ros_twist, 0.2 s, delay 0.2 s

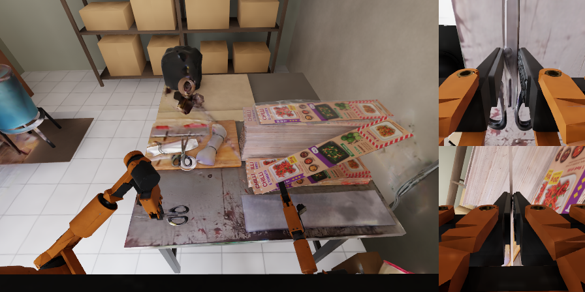R 482 -239 144, 100 4 -9, -6 -41 -91, 2. L 397 224 85, 0 1 -100, 100 5 0, 15. Base. Camera 57 2 834, 68 0 -74, 0 -100 0

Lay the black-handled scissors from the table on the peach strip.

right_twist: {linear: {x: -0.011, y: 0.000, z: 0.035}, angular: {x: -1.14, y: -0.15, z: -0.03}}
right_gripper: {position: 0.000}
left_twist: {linear: {x: 0.000, y: 0.000, z: 0.000}, angular: {x: 0.00, y: 0.00, z: 0.00}}
left_gripper: {position: 0.000}
cmd_vel: {linear: {x: 0.000, y: 0.000}, angular: {z: 0.00}}
